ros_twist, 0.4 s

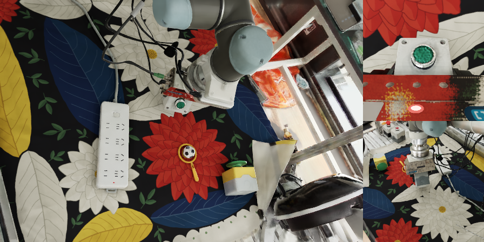R 525 69 62, -22 12 -97, -44 -90 -1, 70. Camera 799 -376 760, -24 50 -83, 39 83 39

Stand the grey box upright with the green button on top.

twist: {linear: {x: -0.004, y: 0.002, z: 0.000}, angular: {x: -0.56, y: -1.13, z: 0.00}}
gripper: {position: 0.052}
